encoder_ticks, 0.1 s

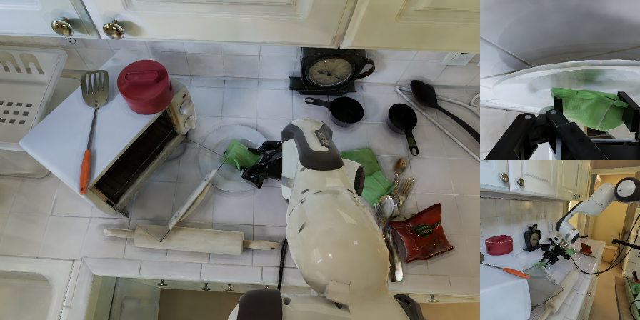R joints -20 27 6 -118 80 133 -135, 643 -26 37, 48 64 -60, -81 59 -1, 58. Camera 261 16 887, 41 -3 -91, -8 -100 -1
1817,2358,2112,708,2962,3564,513,58

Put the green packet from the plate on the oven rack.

1791,2234,2091,636,2910,3492,565,48
